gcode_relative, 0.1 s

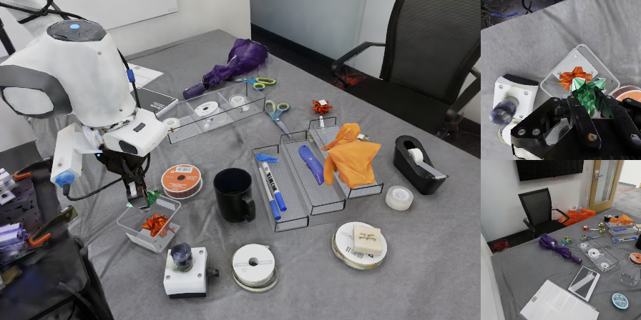R 339 -259 112, 1 0 -100, 29 96 0, 27. Camera 273 -745 601, 39 64 -66, 82 -57 -6

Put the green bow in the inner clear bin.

G91 G1 X0.1 Y0.1 Z-7.3 A0.0 B0.0 C0.0 S0.1
